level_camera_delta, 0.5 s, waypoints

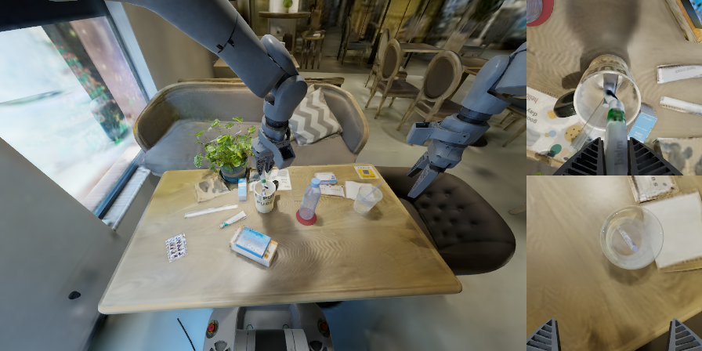R 509 452 416, 0 100 0, 48 0 88, 94. L 1 452 482, -13 96 25, -89 0 -46, 20. Base. Camera 685, 0 70 71, 100 0 0

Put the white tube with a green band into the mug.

R500500500500500500501 L505499499502504501497 B500500500
